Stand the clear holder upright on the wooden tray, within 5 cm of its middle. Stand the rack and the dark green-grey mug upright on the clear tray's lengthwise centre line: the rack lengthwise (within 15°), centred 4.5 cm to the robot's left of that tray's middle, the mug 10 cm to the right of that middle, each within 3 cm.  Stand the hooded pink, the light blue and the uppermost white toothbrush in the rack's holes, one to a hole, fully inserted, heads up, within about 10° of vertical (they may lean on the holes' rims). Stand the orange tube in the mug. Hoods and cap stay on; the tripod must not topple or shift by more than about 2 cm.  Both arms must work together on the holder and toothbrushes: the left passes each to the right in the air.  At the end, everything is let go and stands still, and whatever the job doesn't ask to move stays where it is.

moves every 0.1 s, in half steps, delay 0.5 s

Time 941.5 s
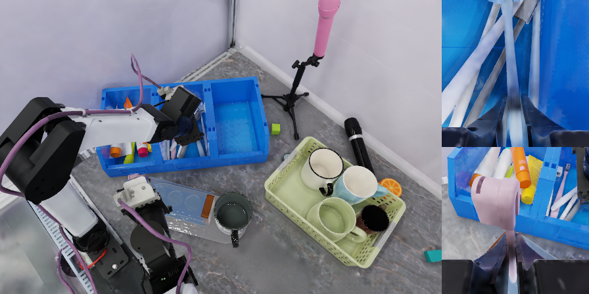C563 R455656305463510592593496537006 L483686351519583553593468517010

R499510499 L497502497
R499510499
R499510499
R499510499
R499510499
R499510499
R499508499
R497508500
R499508501
R499508501
R499508501
R499508501
R499508501
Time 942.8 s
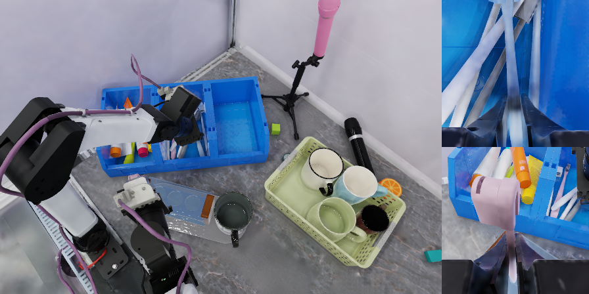C563 R455656304463510592593496538006 L483686351519583553593468517010

R499506501
R499508501
R500506500
R500506500
hold
hold
hold
R501500501500498500523
R500500500500498500523
R501500501500500500520
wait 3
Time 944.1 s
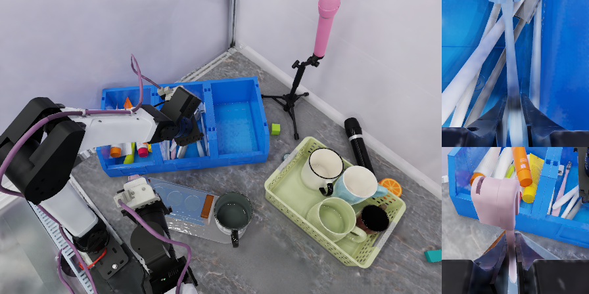C563 R455656304463510592593496538007 L483686351519583553593468517010

hold
L496478501
L492456500
L490434502
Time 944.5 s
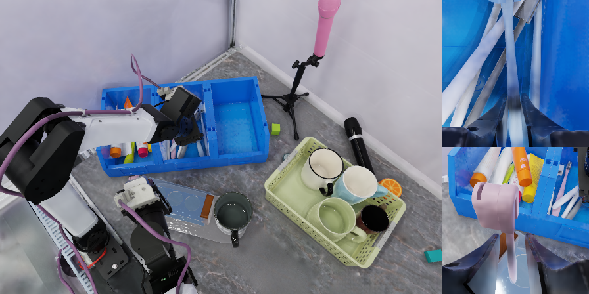C563 R455657304463510592593496538026 L482686351519583553593468517010

L500412506501500493490
R510496479 L510392513504500487490
R519494457 L514384517507500484490
R526480439 L517374520515498481490
R526442433 L516366521522496483490
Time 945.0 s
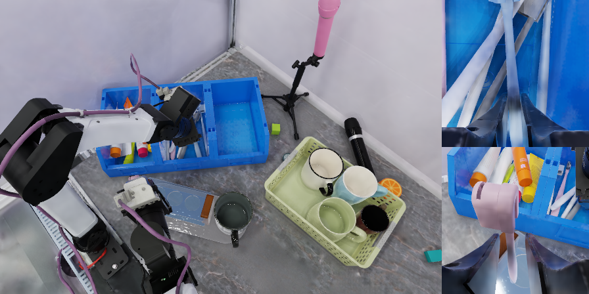C563 R455657304463510592593496538026 L479685349514585551595474517010

R515402453513500507500 L520382522524496481490
R509354464516500510500 L522368518532496484490
R508338469513500507500 L522354521542494485490
R529340461502500510500 L532342495548506485490
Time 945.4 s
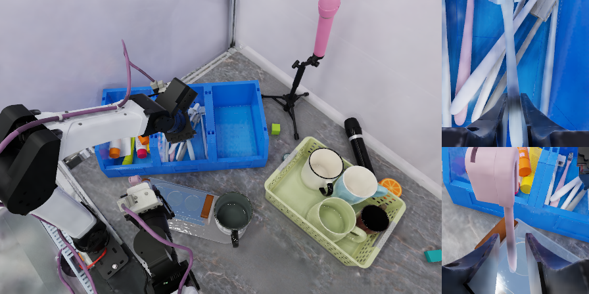C563 R458665299463517591592495538026 L476675347510587549596479518010

R546342455495498517500 L539332477551516482490
R564374459489496526500 L545352462544524481490
R576410465484496531500 L547374457536528482490
R579448473481496531500 L546396464529526484490
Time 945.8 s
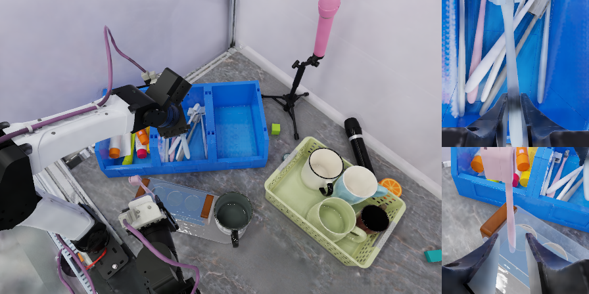C563 R459654294462512592592496538026 L473666345509585552596480517010

R573478468475494532500 L547404462527526484490
R567492459474490533500 L550400460525528483490
R562490459475488532500 L552396461524526478490
R566478458478490534500 L554392455524526476490
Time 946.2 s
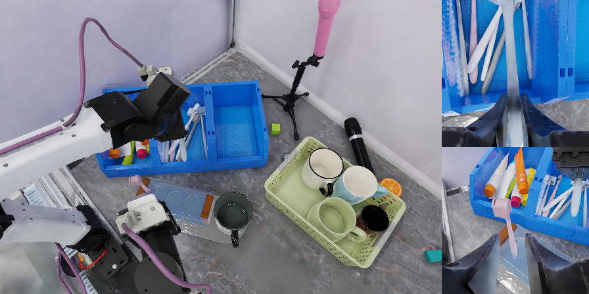C563 R464632289460508591592504540026 L475650336515576563598480501010

R566470458481488537500 L553394451524526476490
R560474455481488534500 L552400452522526477490
R563474455481488537500 L554402450521526476490
R564474454479488539500 L557404447521528476490
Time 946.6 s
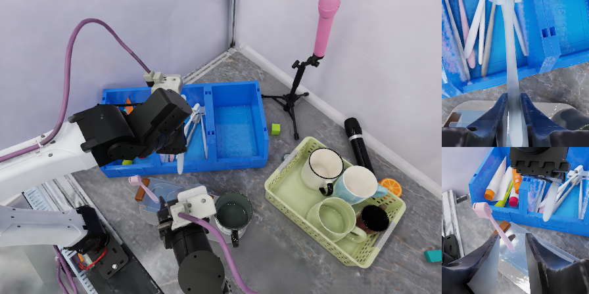C563 R479627286458510590589524538026 L478644324524573564597486479010

R556478457479488536500 L554410452518524476490
R560476455478488537500 L559414448517526474490
R560474452478486540500 L561416445514526474490
R552476455481486534500 L560422452512522473490
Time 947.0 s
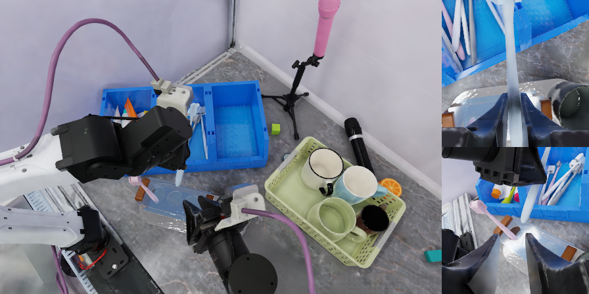C563 R490623284455509589583542538026 L482637314534570563592490461010

R557472452481488537500 L564426445512526473490
R556470451479486539500 L568434444511526474490
R549470452484486534500 L567438448509524476490
R528476463488490524500 L574438441507526476490
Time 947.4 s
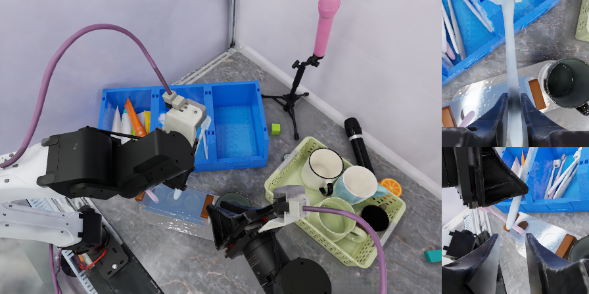C563 R500620281452508587574557535026 L485633304542568560584495446010

R501478470493490513500 L573438445505524474490
R488482478497492506500 L573438445504524473490
R491482480500494503500 L564440459501514470490
R491482483 L563440464498512470490
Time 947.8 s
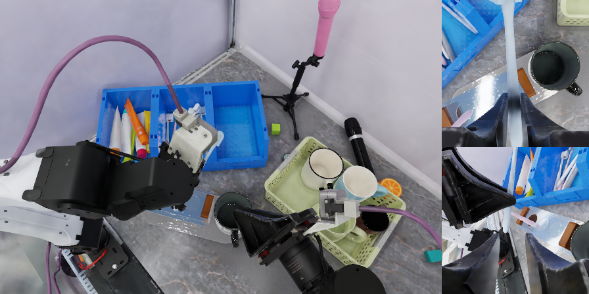C563 R514618277449506586560574530026 L490630293553565555571501430010

R494484486 L563438466498510468490
R496486487 L566436463495510468490
R497490492 L564438465495508468490
R500496497 L565436471494506466490
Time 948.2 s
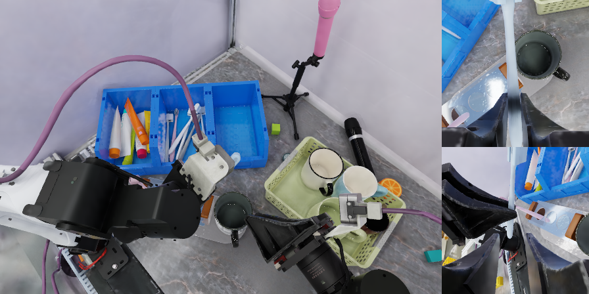C563 R515617275446506584554579530026 L493630286557565550561507421010

L562438471492504465490
R501504501 L562438471491504466490
L563436469489504465490
L563436472489504465490
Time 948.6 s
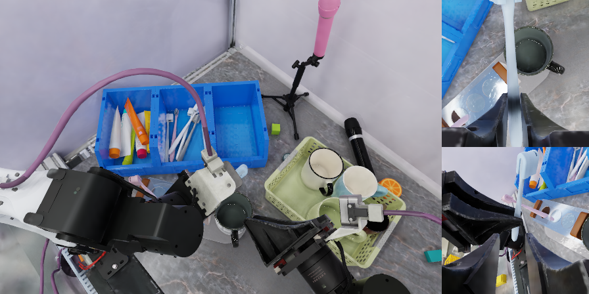C563 R514615273444505583553579531026 L495630283559565548554512417010

L559440476489502465490
L555440481488500463490
L555440481487498465490
L553440482487498465490
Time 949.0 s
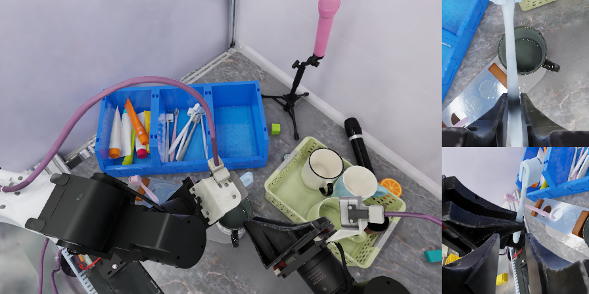C563 R514615273444505583553579531026 L496629280561565546550514414010

L552442484487496465490
L549446484488496466490
L541460487488498472490
L532472490490498479490
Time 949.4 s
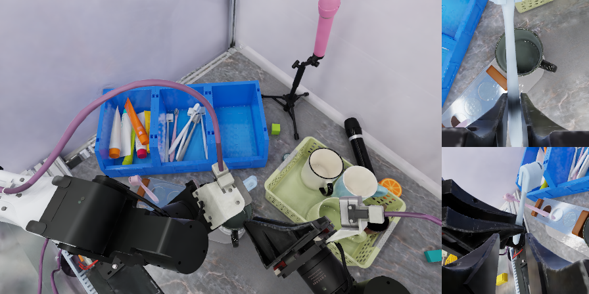C563 R514615273444505583553579531026 L497629279562564545548515413010

L523482494494498486490
L514488494496498490490
L508494497
hold
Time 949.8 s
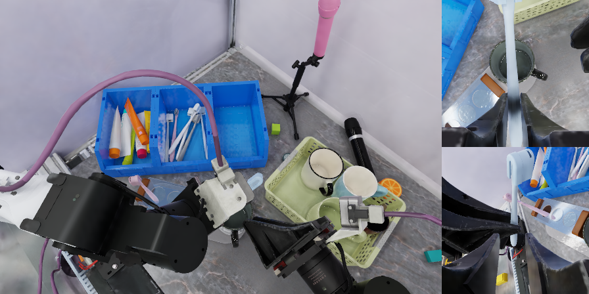C563 R514615273444505583553579531026 L500624278567560544549509413010

hold
L497502500
L497504500
L496504501
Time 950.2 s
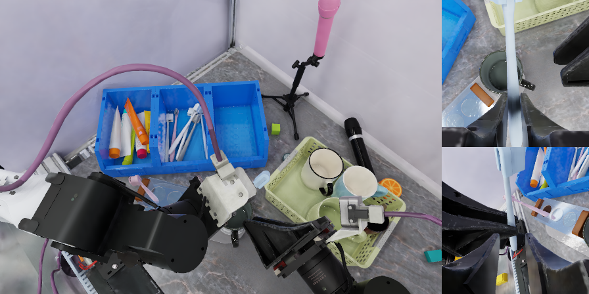C563 R514615273444505583553579531026 L503622277571557543550503413010

L496504501
L496504501
L496504501
L496504501
L496504501
L496504501
L497504503
L497504500
L497504500
R486500517499498499500 L497504500
R474502530497498497500 L497504500
R475500529 L499504501
R472498529499498496500
R479498524
R481498529499500496500
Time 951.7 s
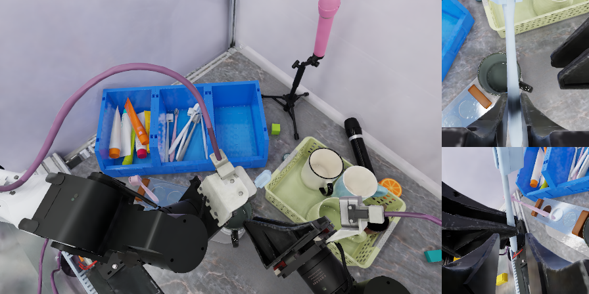C563 R514615273444505583553579531026 L504621277571556543550502414010

R483502520
R488504519
R490504516
R489502517
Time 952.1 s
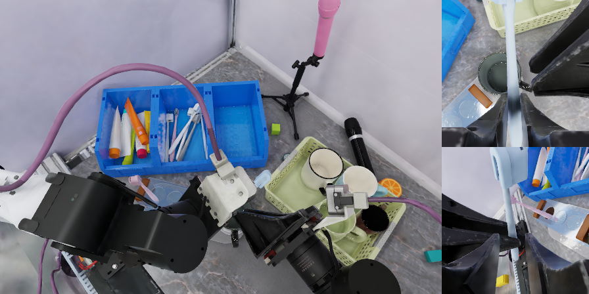C563 R510615277442506582553579532026 L504621277571556543550502414010

R486502517
R486502517
R490500516
R495498511
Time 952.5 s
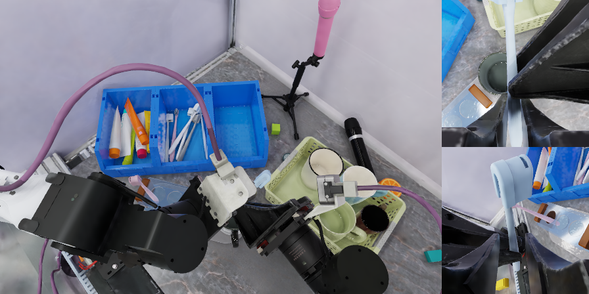C563 R507615280442506581553579531026 L504621277571556543550502414010

R497498506
R497496503
R497496503
R497496503
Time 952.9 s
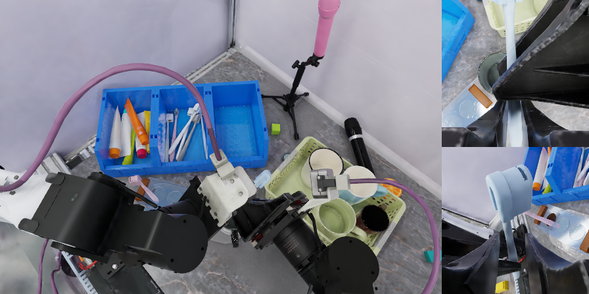C563 R505616282442507581553579531026 L504621277571556543550502414010

R497496500
R497500500
R500504500
hold
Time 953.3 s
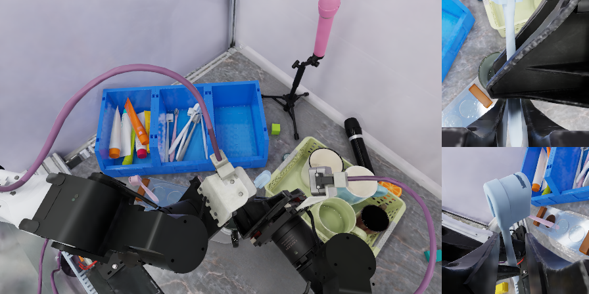C563 R505616283442507581553579531026 L504622277571556543550502414010

hold
hold
hold
R500498500500500500474
